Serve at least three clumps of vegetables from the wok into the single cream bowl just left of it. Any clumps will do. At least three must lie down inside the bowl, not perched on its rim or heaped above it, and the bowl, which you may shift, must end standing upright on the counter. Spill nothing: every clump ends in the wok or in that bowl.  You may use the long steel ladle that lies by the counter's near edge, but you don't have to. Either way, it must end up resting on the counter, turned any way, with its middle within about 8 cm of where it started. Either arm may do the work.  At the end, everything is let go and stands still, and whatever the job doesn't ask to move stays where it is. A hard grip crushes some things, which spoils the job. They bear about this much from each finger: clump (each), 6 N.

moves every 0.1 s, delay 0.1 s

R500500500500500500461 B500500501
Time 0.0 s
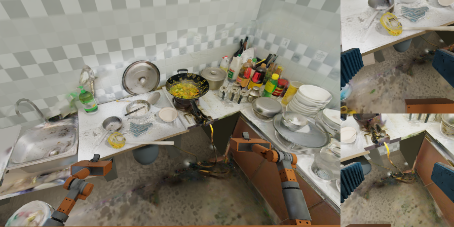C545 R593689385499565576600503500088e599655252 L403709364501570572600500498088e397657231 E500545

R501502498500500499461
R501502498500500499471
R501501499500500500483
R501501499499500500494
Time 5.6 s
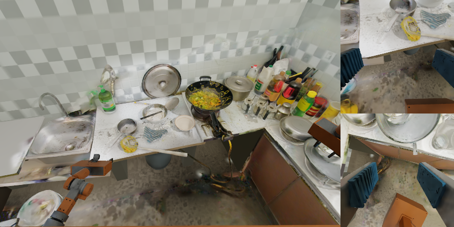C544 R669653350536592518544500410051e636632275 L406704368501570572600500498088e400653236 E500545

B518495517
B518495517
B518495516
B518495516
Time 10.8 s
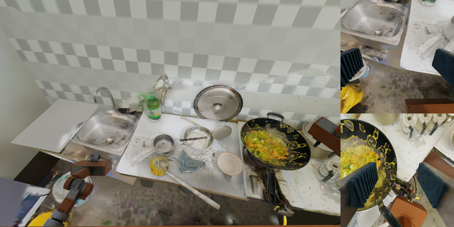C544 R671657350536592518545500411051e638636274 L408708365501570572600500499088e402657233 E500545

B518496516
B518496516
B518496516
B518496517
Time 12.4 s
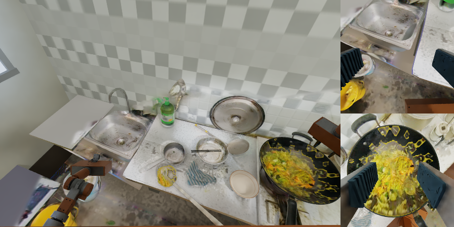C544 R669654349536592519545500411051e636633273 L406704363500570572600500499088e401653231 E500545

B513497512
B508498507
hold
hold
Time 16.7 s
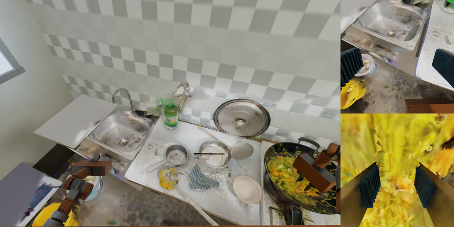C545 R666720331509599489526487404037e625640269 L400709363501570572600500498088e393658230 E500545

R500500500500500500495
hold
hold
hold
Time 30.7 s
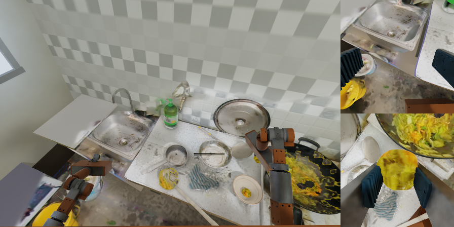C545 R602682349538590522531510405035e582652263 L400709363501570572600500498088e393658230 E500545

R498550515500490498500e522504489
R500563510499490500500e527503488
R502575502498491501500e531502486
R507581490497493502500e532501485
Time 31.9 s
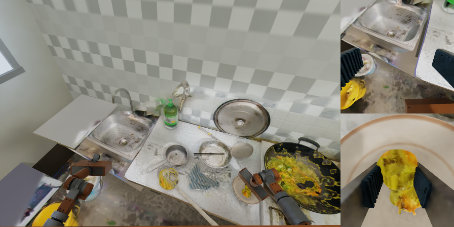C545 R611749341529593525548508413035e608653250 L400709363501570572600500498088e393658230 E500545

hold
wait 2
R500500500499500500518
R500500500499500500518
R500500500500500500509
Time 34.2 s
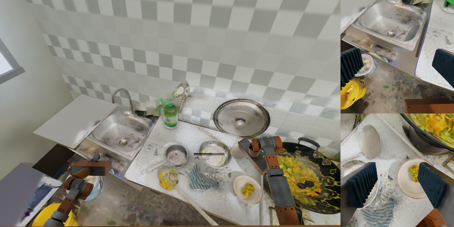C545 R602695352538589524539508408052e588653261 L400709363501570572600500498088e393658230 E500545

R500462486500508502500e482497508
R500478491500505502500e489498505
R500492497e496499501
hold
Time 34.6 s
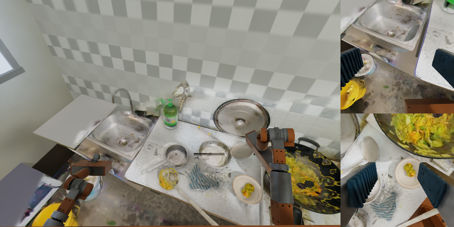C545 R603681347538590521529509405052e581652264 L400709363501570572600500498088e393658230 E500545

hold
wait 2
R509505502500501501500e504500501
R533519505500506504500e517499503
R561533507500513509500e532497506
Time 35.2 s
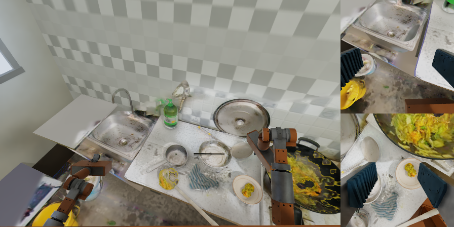C545 R606683348536591520527510404052e583652264 L400709363501570572600500498088e393658230 E500545

R585540506502519513500e544494507
R597539503505523516500e550491506
R598532500509525517500e552488504
R587521498511524516500e547488502
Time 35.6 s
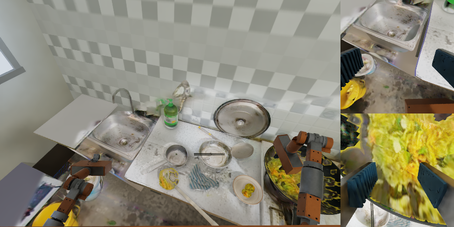C545 R641700351522596518497519402052e600649266 L400709363501570572600500498088e393658231 E500545

R571512497511520513500e538488501
R544504499508513508500e524492500
R517501498503506503500e510497500
R503500499
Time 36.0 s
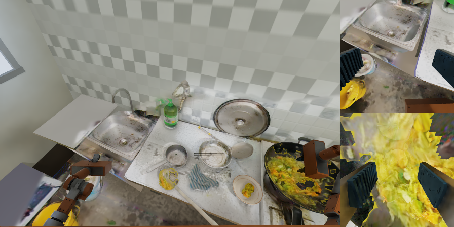C545 R666704351511596526469529409052e614645267 L400709363501570572600500498088e393658230 E500545

hold
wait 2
R500506502500500500495
R501511504500500500495
R501513504
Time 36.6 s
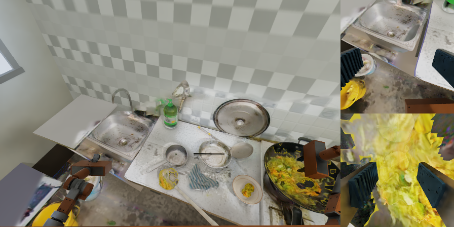C545 R666706351512596527468529410050e614645267 L400709363501570572600500498088e393658230 E500545

R501512504
R501512504
R501513505
R501513504
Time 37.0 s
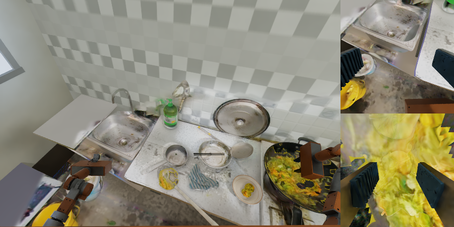C545 R666711353511596527468529410049e614644268 L400709363501570572600500498088e393658230 E500545

R501511503
R500506502
R500505502
R501506502
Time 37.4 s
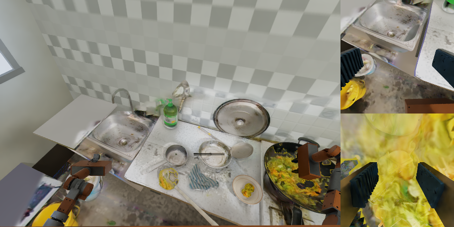C545 R666715355511596527468529410049e614644270 L400709363501570572600500498088e393658230 E500545

R501505501499499501495
R501504501500499500495
R501501501500500500495
R499500500500500500495
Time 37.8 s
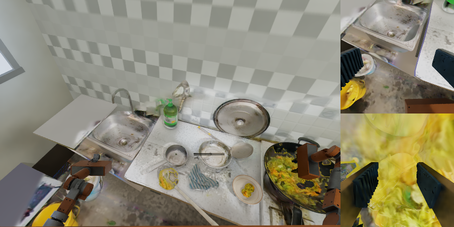C545 R667717355511596526469529409045e615643270 L400709363501570572600500498088e393658230 E500545

R500500500500500500495
R500500500500500500495
R500500500500500500495
hold
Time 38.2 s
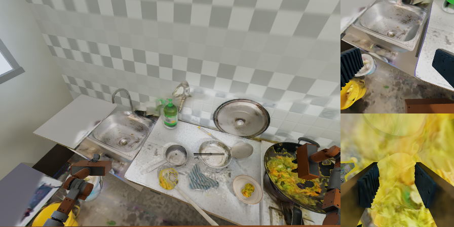C545 R667717355511596526469528409040e615643270 L400709363501570572600500498088e393658230 E500545

hold
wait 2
R500494499
R499488499
R500486499
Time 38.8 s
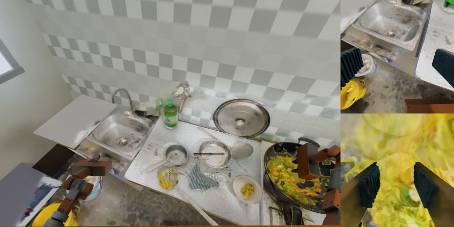C545 R667716355511596526469528409038e615643270 L400709363501570572600500498088e393658230 E500545

R500487499
R500487498
R499487498
R499493499
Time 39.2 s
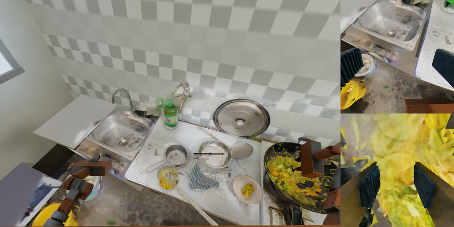C545 R667710354511596526469528409038e615643270 L400709363501570572600500498088e393658230 E500545

R500498500
hold
hold
R495498500499498499500e497501500
R480493499496492495500e488505499
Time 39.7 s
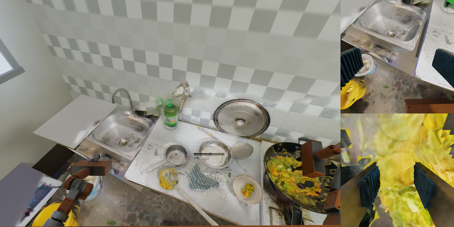C545 R666708354511596526469528409038e614644269 L400709363501570572600500498088e393658230 E500545

R461486497492485490500e477510496
R443479496490480486500e468513494
R432470496491478484500e463513492
R422463494492478484500e459513491
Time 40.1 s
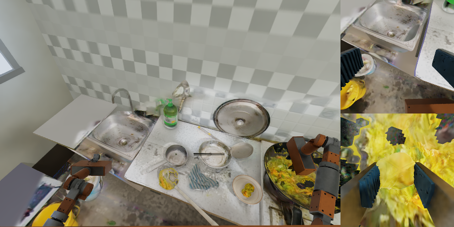C545 R648701352522596518496519402038e604648268 L400709363501570572600500498088e393658230 E500545

R421461492495480486500e461510491
R427461490498483488500e465508490
R441468489499488491500e472506492
R464481494500493496500e483503495
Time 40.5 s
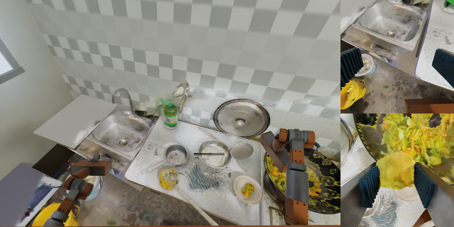C545 R617684348537591519525510404038e589652264 L400709363501570572600500498088e393658230 E500545

R486493498500497499500e494501498
R498498500
hold
hold
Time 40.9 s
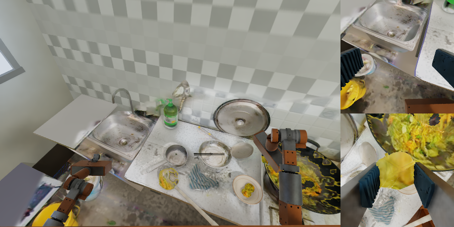C545 R611681346538590521529510405038e586652263 L400709363501570572600500498088e393658230 E500545

hold
R499504501e500501499
R494515505500501500500e501501498
R488530508500503500500e501501497
R484543508500504500500e501502496
R480556506500504500500e502502495
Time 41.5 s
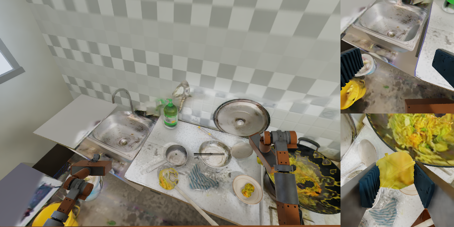C545 R608690349539590520526510404038e586653262 L400709363501570572600500498088e393658230 E500545

R479565501499505500500e503502495
R481571493499506500500e503502496
R484572485499507500500e503502495
R488570478499508500500e503502495
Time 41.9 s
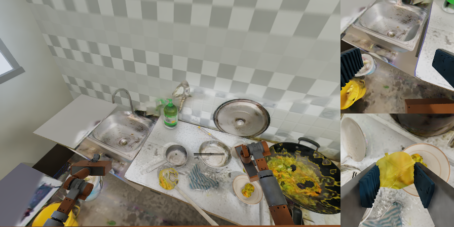C545 R599718349540590517518511402038e587653260 L400709363501570572600500498088e393658230 E500545

R493563475499507500500e503502496
R498551475499506499500e503501496
R500539478499505499500e502501497
R501522486500503500500e501501498
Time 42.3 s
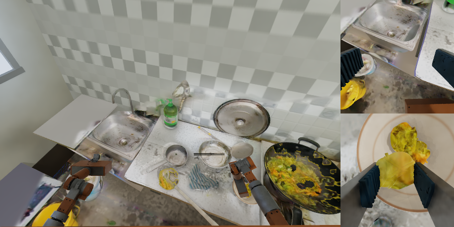C545 R596743339542590512508510401038e588654259 L400709363501570572600500498088e393658230 E500545

R501508494e501500499
R500502499
hold
hold
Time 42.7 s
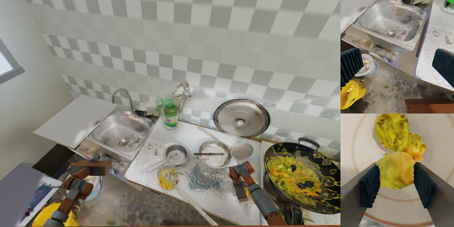C545 R596747337542590511506510401038e589654258 L400709363501570572600500498088e393658230 E500545

hold
hold
R500500500500500500514
R500500500500500500514
R500500500500500500507
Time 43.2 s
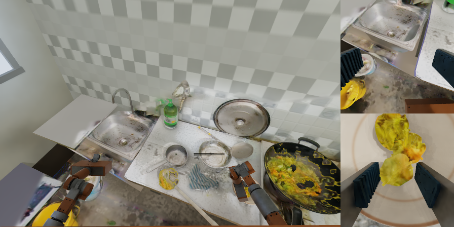C545 R596747337542590511506510401048e589654258 L400709363501570572600500498088e393658230 E500545

hold
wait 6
R500495503e499500501
R500483509500498500500e499499502
R500467518500495500500e498499503
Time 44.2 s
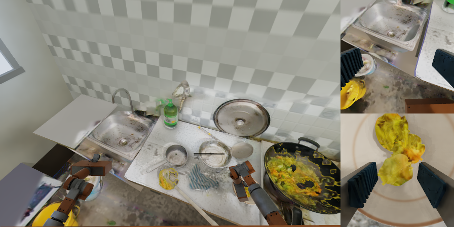C545 R596745337542590511506509401052e588654258 L400709363501570572600500498088e393658230 E500545

R502453524500493500500e497499504
R505440526500493500500e497498505
R510432523501493500500e497498505
R515428517501493501500e497498504
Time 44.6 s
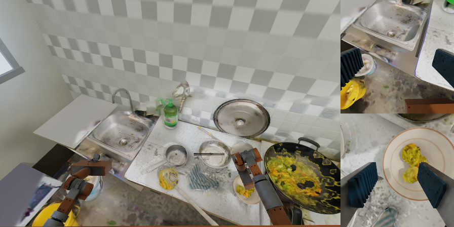C545 R598723347541590515516509402052e587654260 L400709363501570572600500498088e393658230 E500545

R519429509501493500500e497498504
R521433502501494500500e497498504
R520441495501495500500e498498504
R518451492501497500500e498498504
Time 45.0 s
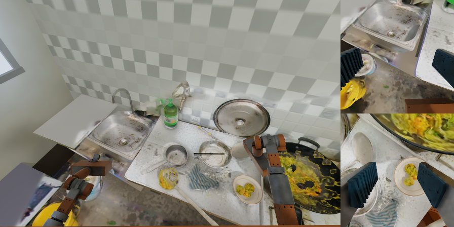C545 R607694349539590519526509404052e586653261 L400709363501570572600500498088e393658230 E500545

R513465492500498500500e498499504
R507480495e499499502
R502493498e500500500
hold
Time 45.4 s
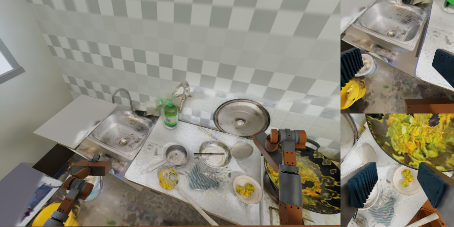C545 R611681346539590521529510405052e586652263 L400709363501570572600500498088e393658230 E500545

hold
hold
hold
hold
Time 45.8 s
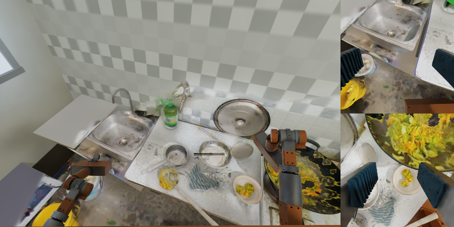C545 R611681346539590521529509405052e586652263 L400709363501570572600500498088e393658230 E500545

hold
hold
hold
hold
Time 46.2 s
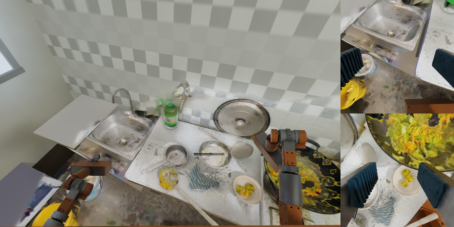C545 R611681346539590521529509405052e586652263 L400709363501570572600500498088e393658230 E500545

hold
hold
hold
hold
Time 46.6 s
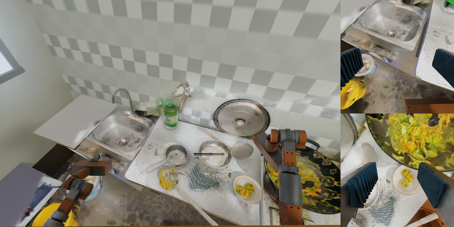C545 R611681346539590521529509405052e586652263 L400709363501570572600500498088e393658230 E500545

done
